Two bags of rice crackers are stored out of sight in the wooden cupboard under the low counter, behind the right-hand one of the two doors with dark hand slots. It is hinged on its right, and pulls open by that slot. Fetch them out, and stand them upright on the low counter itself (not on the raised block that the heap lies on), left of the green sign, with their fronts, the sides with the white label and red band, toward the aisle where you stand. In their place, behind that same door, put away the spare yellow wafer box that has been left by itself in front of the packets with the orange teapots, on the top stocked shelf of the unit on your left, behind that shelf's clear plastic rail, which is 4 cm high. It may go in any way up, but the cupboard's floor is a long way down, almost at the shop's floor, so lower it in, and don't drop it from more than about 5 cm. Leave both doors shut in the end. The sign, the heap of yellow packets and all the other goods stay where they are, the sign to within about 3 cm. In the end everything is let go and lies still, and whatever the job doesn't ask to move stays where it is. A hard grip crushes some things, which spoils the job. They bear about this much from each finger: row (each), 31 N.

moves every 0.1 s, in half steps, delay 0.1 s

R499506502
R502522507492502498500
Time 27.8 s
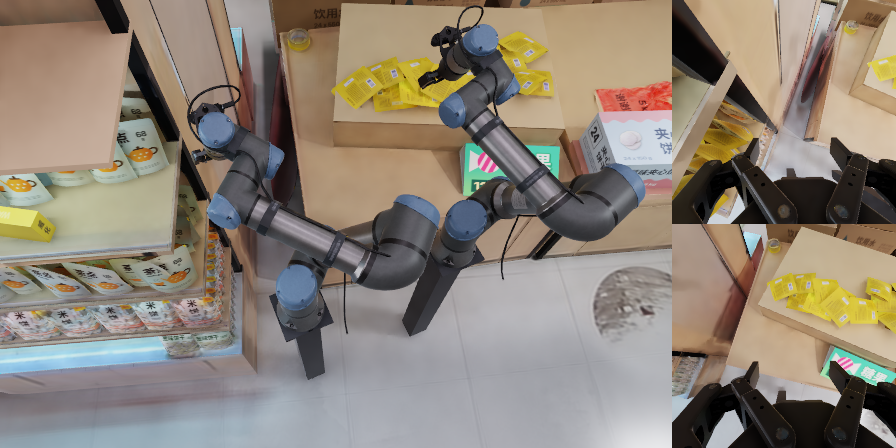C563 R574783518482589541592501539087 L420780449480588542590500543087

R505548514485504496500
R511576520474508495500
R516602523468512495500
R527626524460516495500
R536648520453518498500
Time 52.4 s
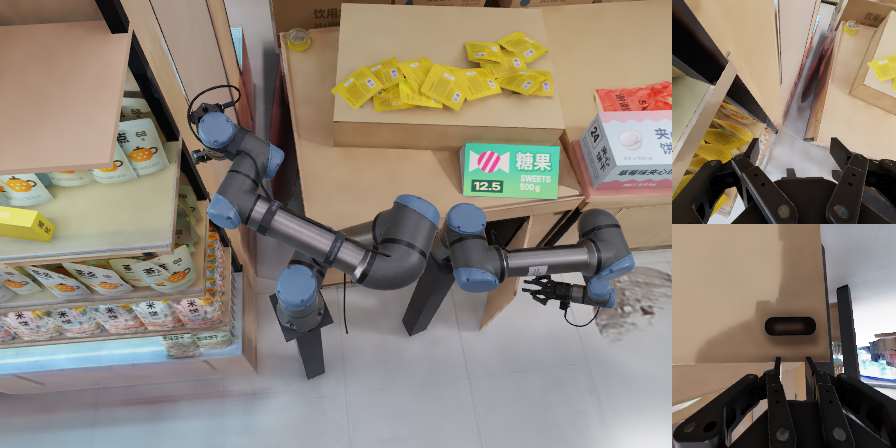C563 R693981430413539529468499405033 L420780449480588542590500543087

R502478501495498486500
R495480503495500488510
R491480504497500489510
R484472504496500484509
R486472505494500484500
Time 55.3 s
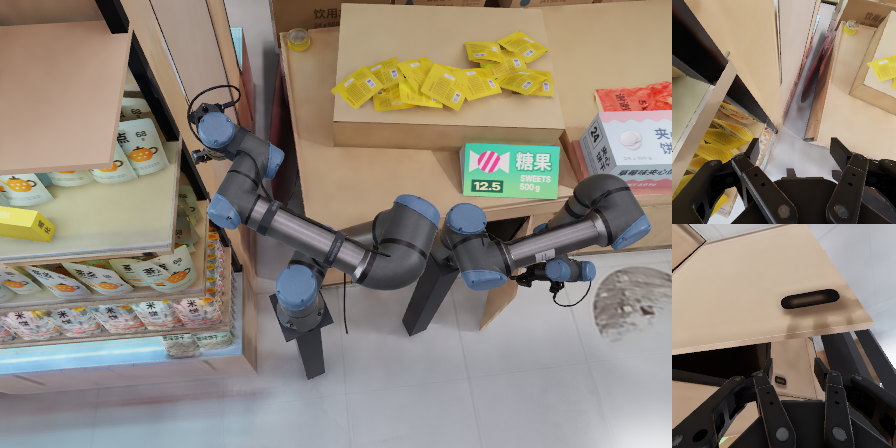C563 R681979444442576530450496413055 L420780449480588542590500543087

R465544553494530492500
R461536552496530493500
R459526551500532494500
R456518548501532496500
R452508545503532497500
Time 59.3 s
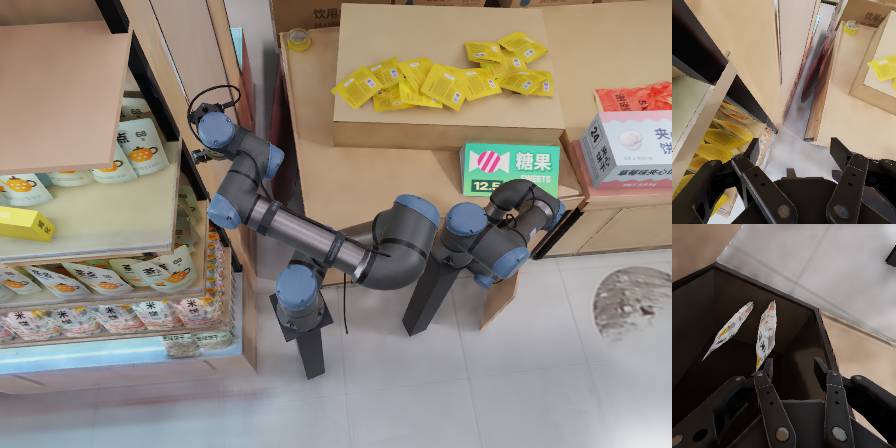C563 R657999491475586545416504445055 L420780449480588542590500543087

R506584547511522507500
R502582546510522509500
R498574539512520509500
R495564534510518509500
R495550528510516509500
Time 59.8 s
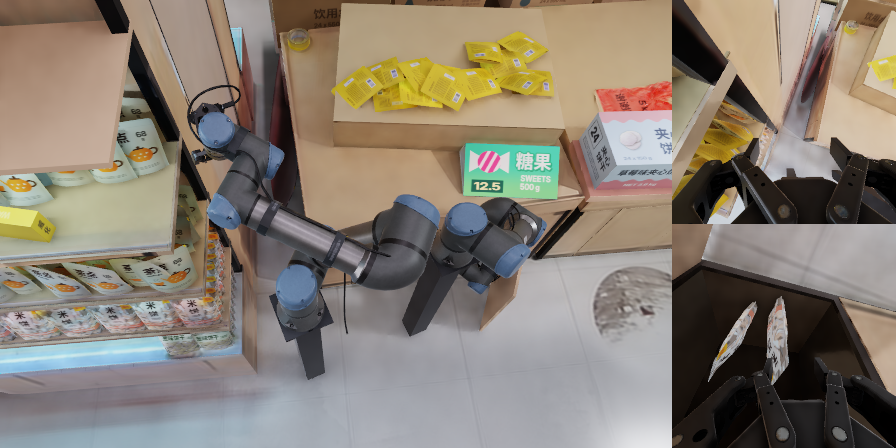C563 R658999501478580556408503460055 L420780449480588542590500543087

R492536521506512508500
R494520513505508505500
R496508505
hold
hold
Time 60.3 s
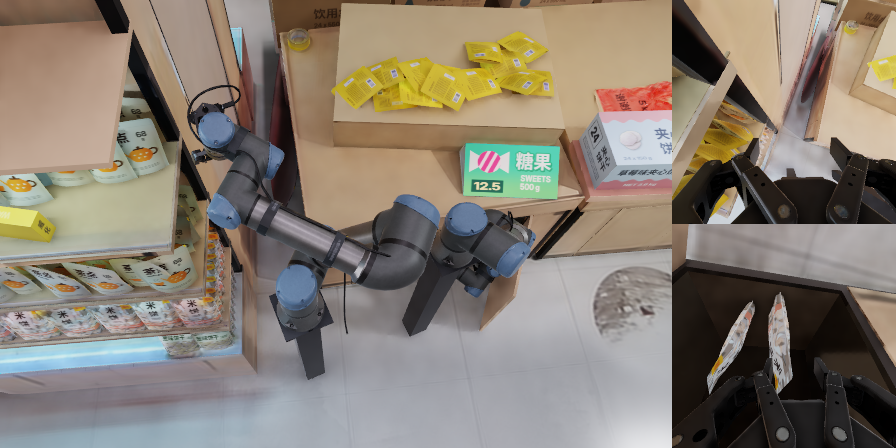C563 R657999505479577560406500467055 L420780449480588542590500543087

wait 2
R499504512501504498500
R500508523501508496500
R500510531500510494500
R500510531500510494500
R498510531500510494500
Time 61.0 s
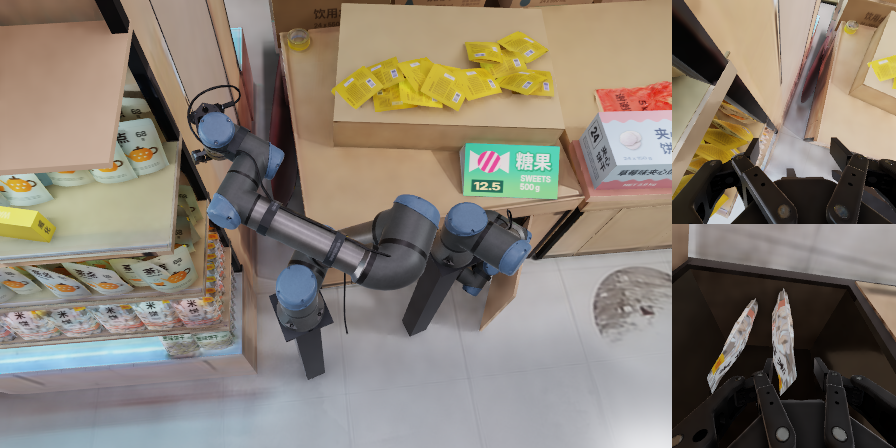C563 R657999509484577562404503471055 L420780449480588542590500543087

R498512531500510494500
R498510529499508496500
R500508523499508496500
R499506520499506496484
R499506518499506496484
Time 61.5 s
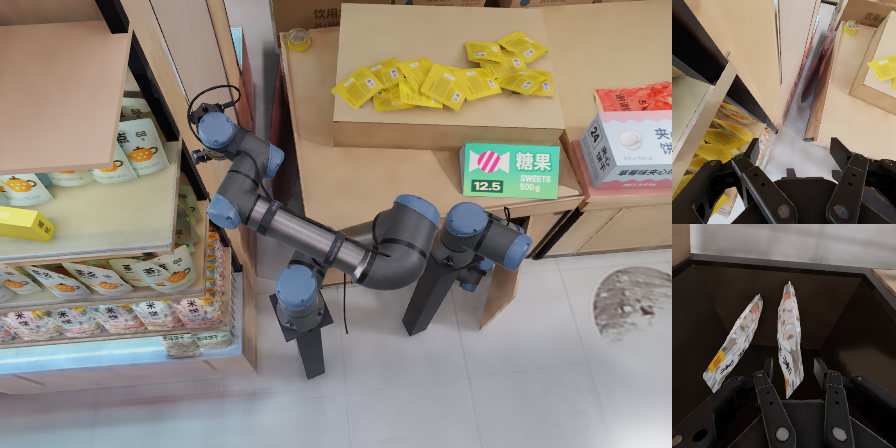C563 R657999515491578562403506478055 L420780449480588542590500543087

R499506520501506496485
R499506518501508498500
R498506516501506498500
R498506514499504498500
R499506512499504496500
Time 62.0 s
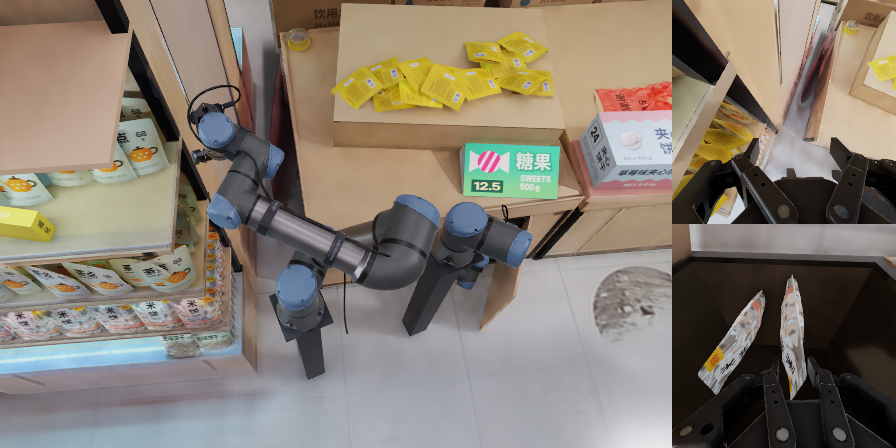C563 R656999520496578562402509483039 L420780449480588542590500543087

R499506512
R499504510501504498500
R500504508
R498504508501504498500
R500502508
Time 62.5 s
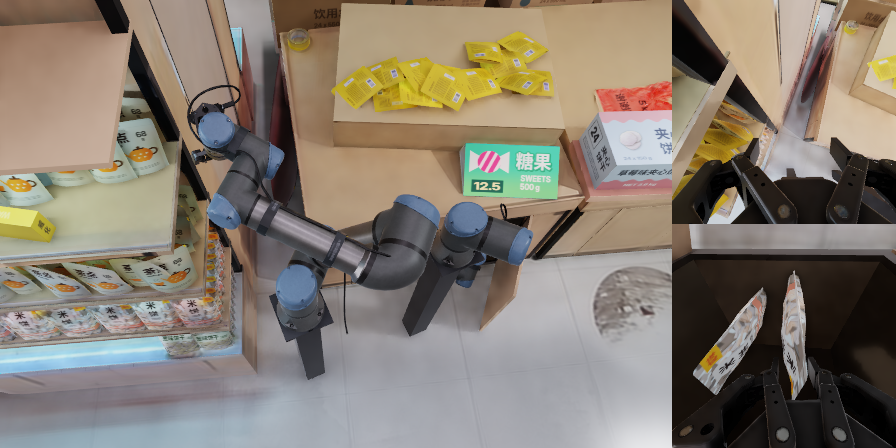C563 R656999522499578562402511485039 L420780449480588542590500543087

R498502506
R501502504500502500500
R500502506
R498504506499504498500
R498502506
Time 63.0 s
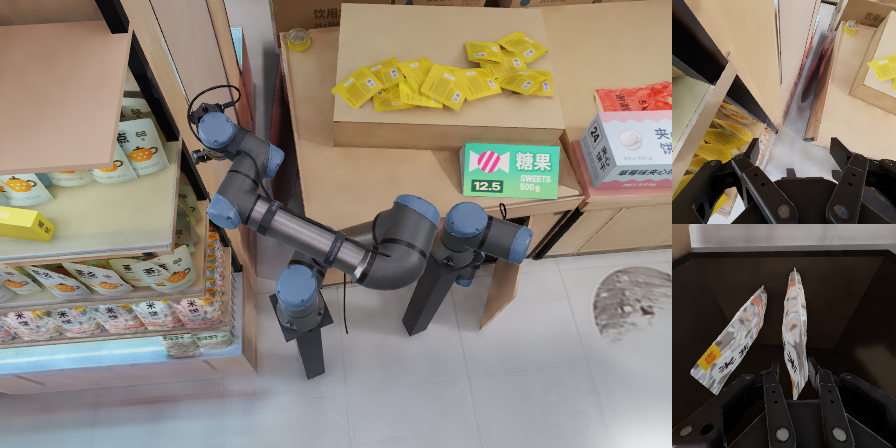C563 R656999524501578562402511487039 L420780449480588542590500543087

R499502504
R501502504
R500502506
R499502504500502500500
R499502504
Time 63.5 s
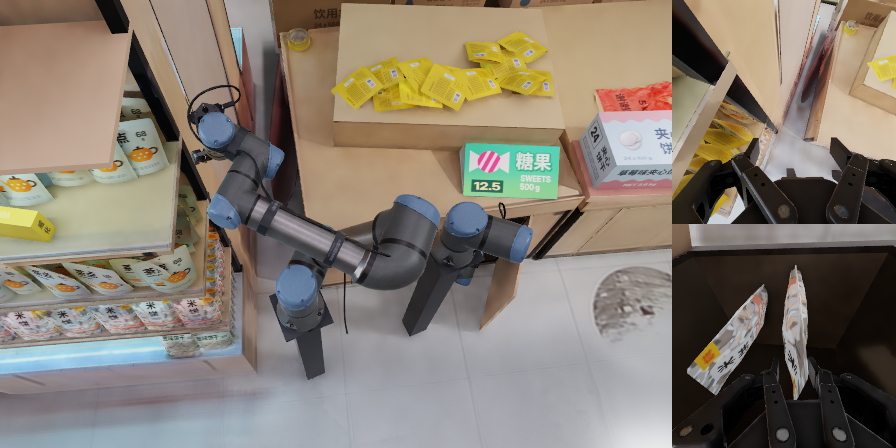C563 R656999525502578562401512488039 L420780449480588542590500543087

R499502504501504498500
R500502506
hold
hold
hold
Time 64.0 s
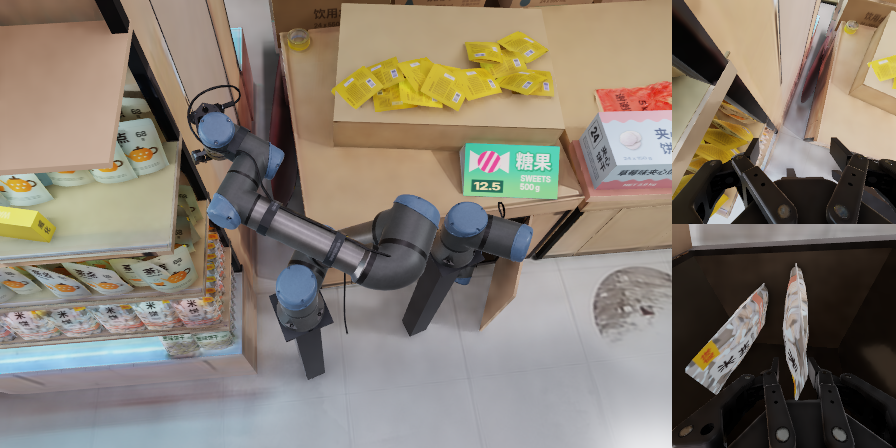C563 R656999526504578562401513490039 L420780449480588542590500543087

hold
hold
R501502498500500500475
R501500498500500500475
R500500500500500500477
R500500500500500500493
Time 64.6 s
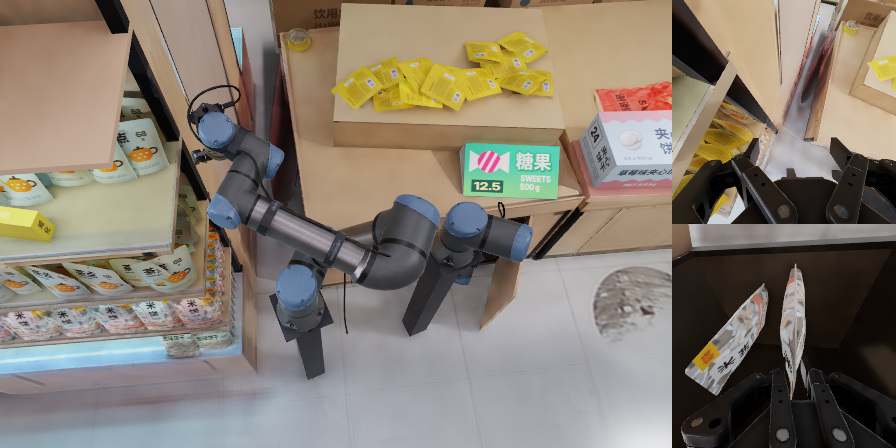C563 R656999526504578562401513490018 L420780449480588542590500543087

hold
hold
hold
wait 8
R499488496
R501478490
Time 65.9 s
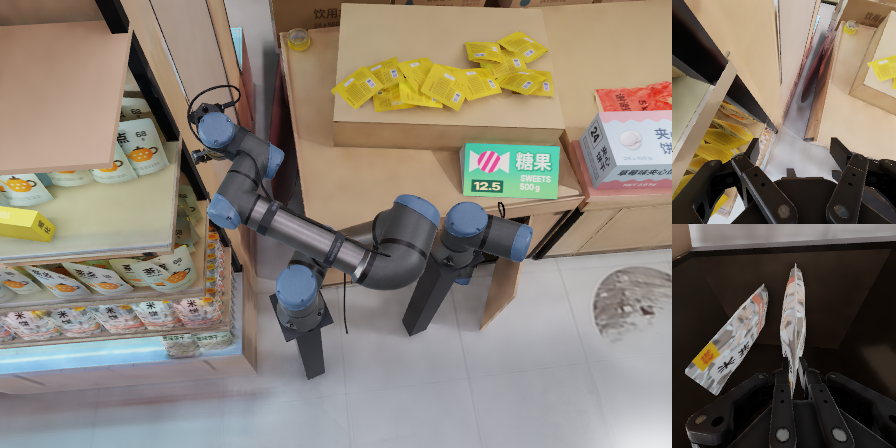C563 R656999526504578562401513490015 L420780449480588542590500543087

R501468488
R504468493
R502472492
R503482497
R501492502
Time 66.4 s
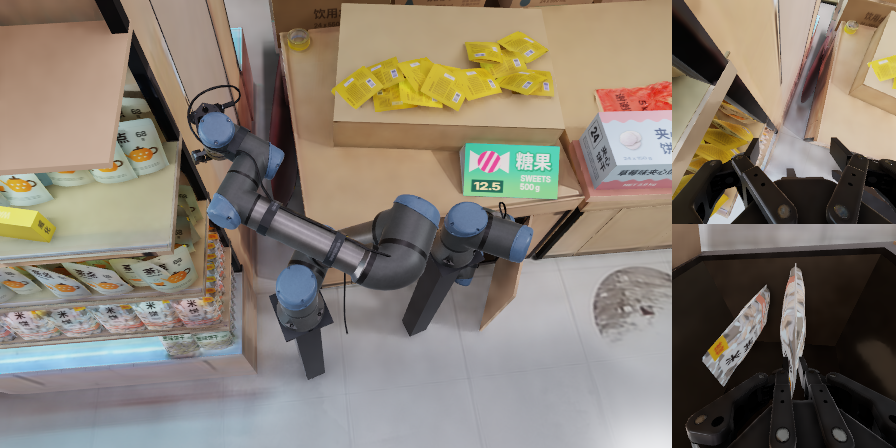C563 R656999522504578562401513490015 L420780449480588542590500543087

R501498504
R501498504
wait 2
R501498496498498499500
R503494480496496501500
R508490456493492502500
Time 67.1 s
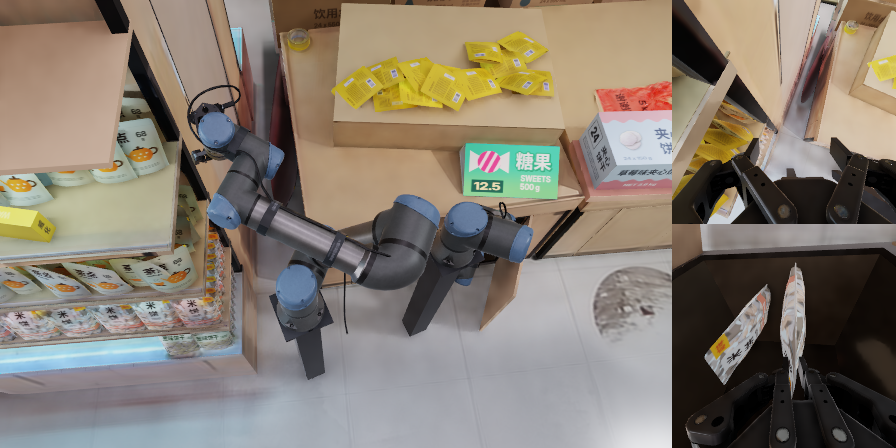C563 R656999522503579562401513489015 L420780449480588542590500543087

R508480432490490506500
R508468411490486508500
R499452396489484509500
R493434388492484512500
R481416387496484514500
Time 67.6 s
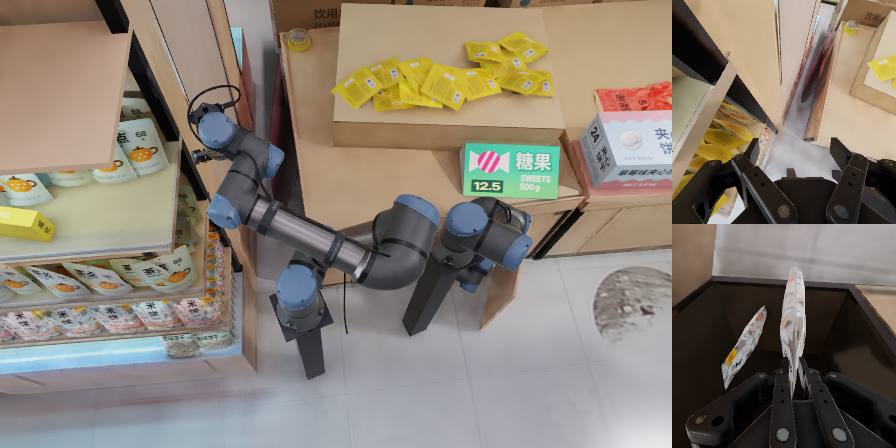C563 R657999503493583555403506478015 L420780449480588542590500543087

R473396387502484517500
R462382394506486516500
R459370406510490517500
R457368422512492516500
R459372437515494514500
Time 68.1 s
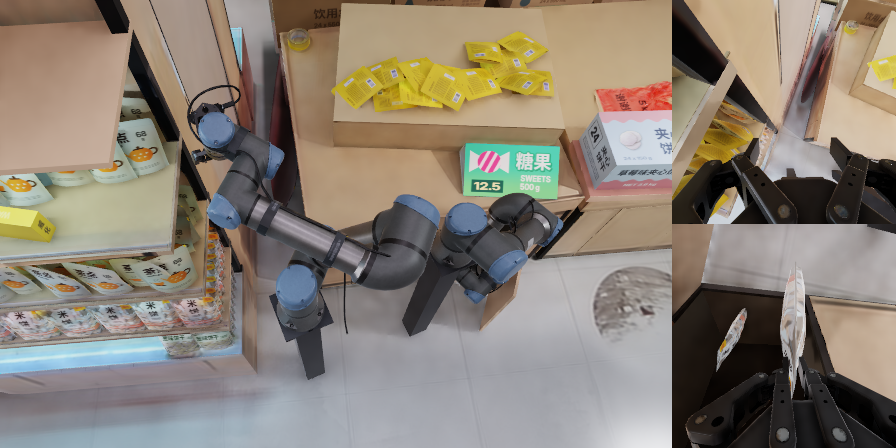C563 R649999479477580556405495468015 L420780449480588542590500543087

R466386451516496511500
R474410466512498508500
R485442479507500504500
R494474492
R499494498
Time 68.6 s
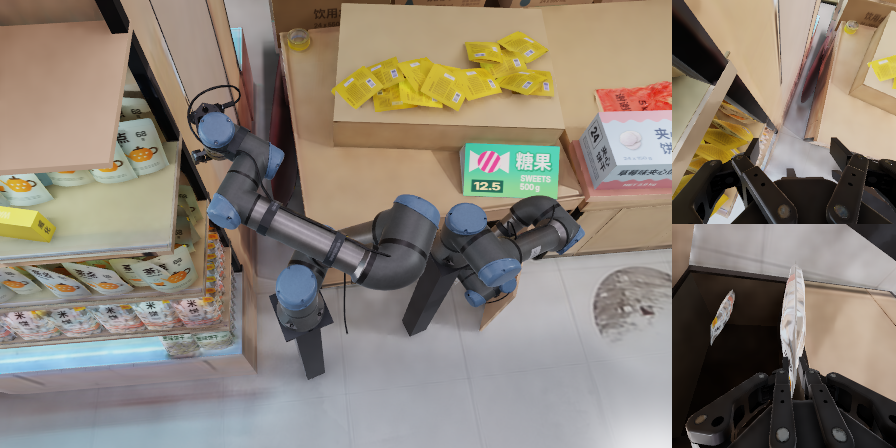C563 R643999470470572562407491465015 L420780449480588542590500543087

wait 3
R508492502
R527472507498506499500
R556438513494514498500
R585404517490524497500
R604374516489530495500
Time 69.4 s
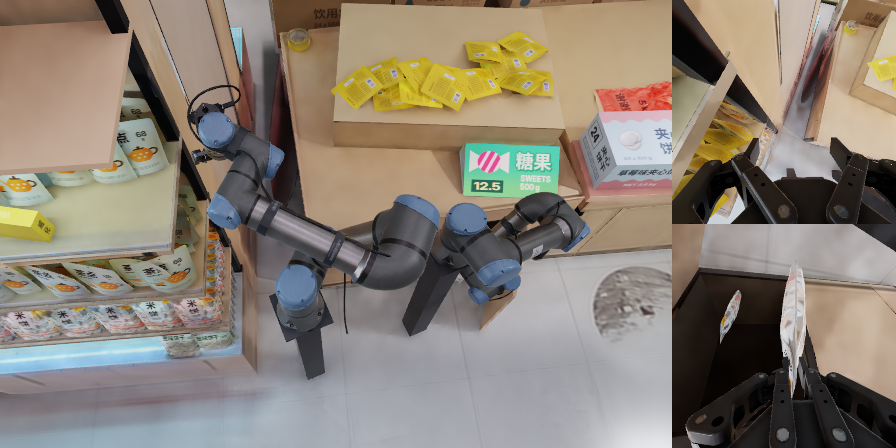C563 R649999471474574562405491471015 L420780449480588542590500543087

R613346510487536494500
R613324502487540494500
R606304490486544496500
R593296478489546495500
R575292467491548494500
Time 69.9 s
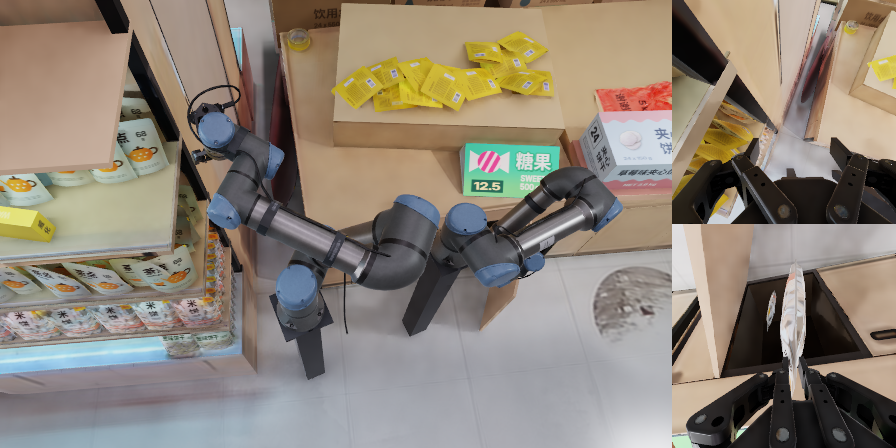C563 R673964472495580559400493501015 L420780449480588542590500543087

R557302458495546495500
R538314450497544495500
R522336448499540496500
R509364453499534496500
R502400461499526496500
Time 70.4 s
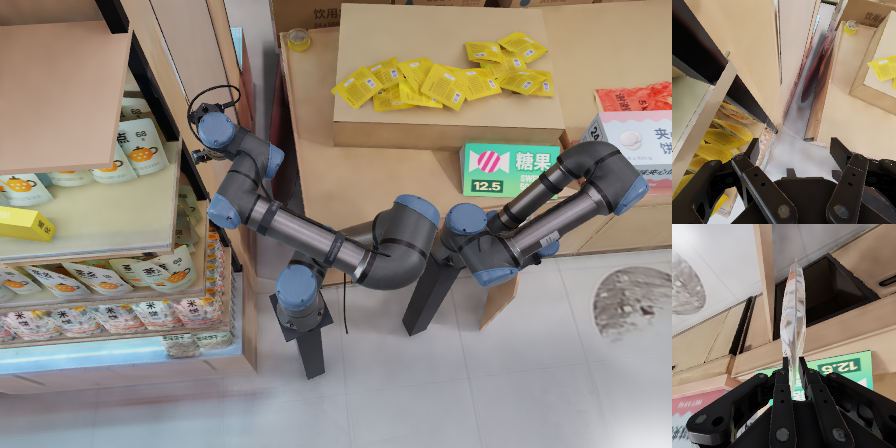C563 R683922462518582554406497535015 L420780449480588542590500543087

R501438475499516498500
R499472487501508498500
R501492498
hold
hold
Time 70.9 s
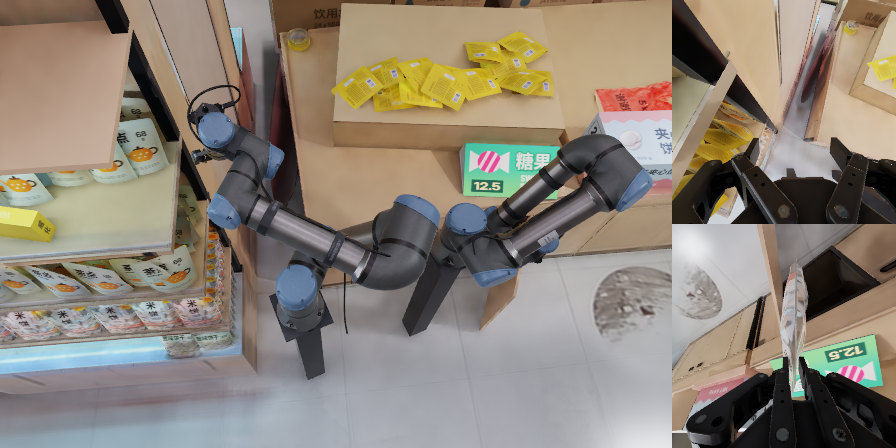C563 R684911458525582552410499544015 L420780449480588542590500543087

hold
R499500504
R502496517497500503500
R503490536495500505500
R503482557492502506500
R500474575490504506500
R496466590490506506500
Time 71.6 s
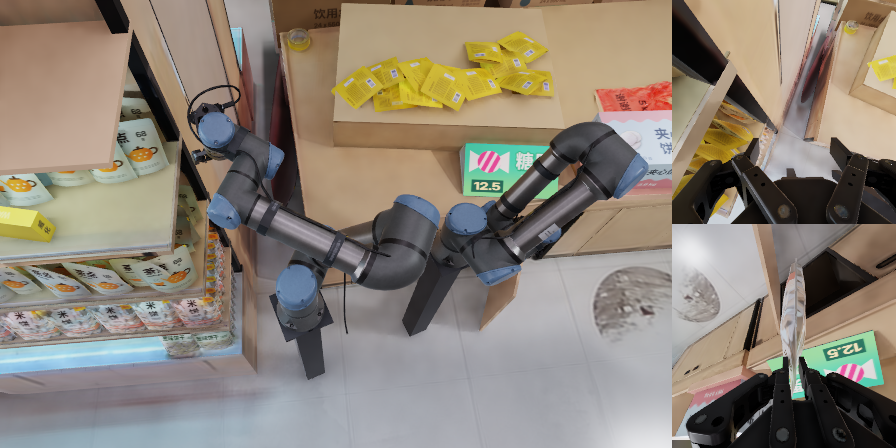C563 R684909465522584549411497545015 L420780449480588542590500543087

R486456604488506505500
R475448614489506503500
R461438620490506499500
R448432621493508496500
R434424621497510495500
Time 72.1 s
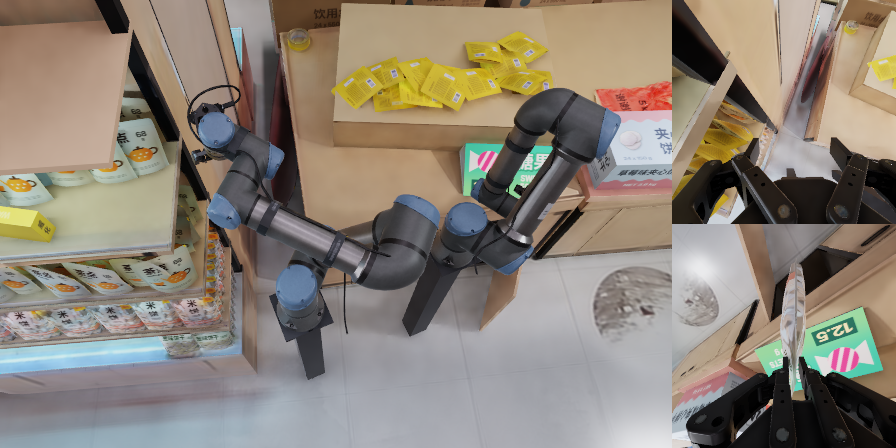C563 R679898490522589540413499549015 L420780449480588542590500543087

R425420614500510492500
R415416607505508491500
R408416593507506489500
R408416581511506491500
R409420568513504491500
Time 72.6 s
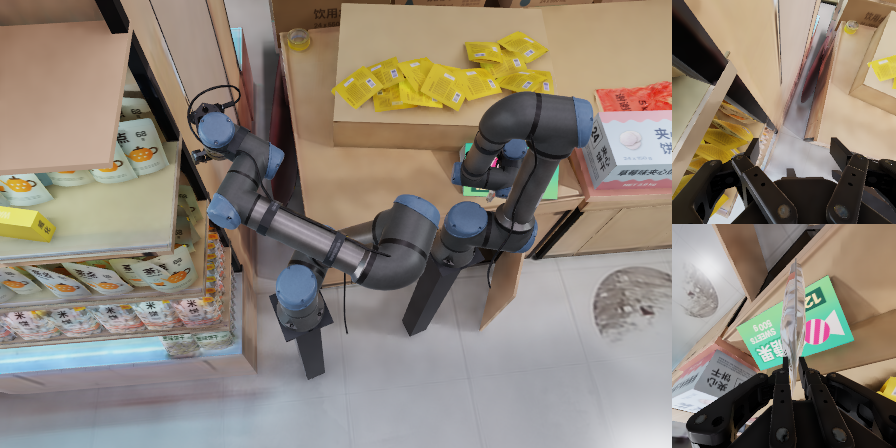C563 R660880514530586540417504555015 L420780449480588542590500543087

R416426556514504494500
R424436544514502495500
R437446533514502495500
R452460522511502497500
R472474511507502498500
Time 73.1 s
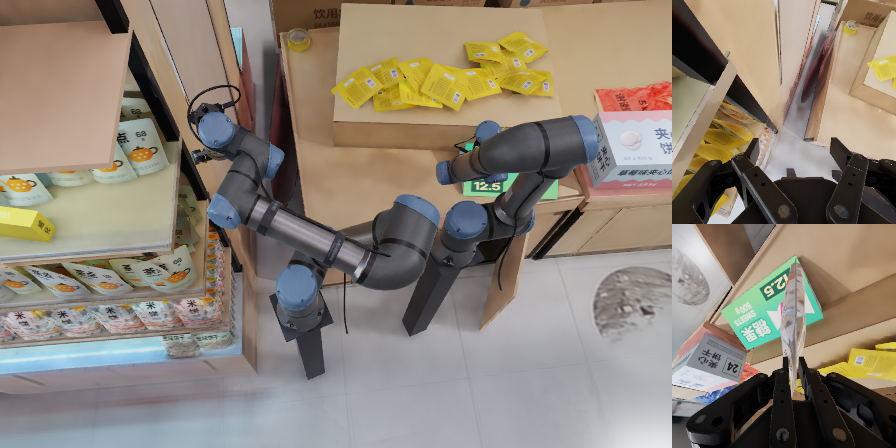C563 R643865525535580548418502557015 L420780449480588542590500543087

R489490503
hold
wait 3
R497500503
R489506509499502502500
R477512516496504505500
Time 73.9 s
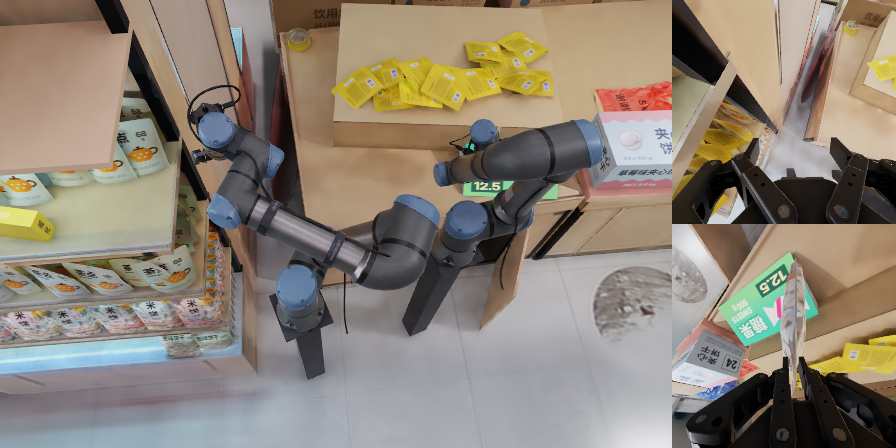C563 R640863527536579549419501558015 L420780449480588542590500543087

R462520525494508509500
R448526531493510511500
R436534537491512510500
R425538538489514511500
R413544537487518511500
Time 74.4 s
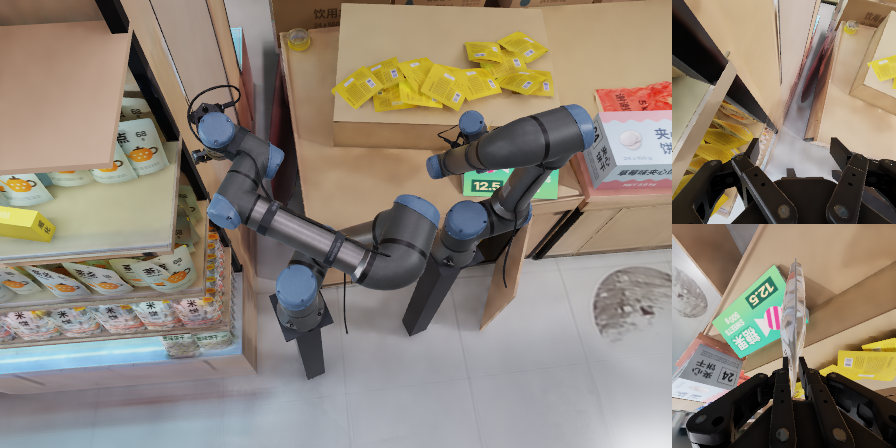C563 R630868533534584543423499564015 L420780449480588542590500543087

R406548534487520509500
R398552532488522507500
R393552527488524505500
R387554519487526503500
R385556510488528499500
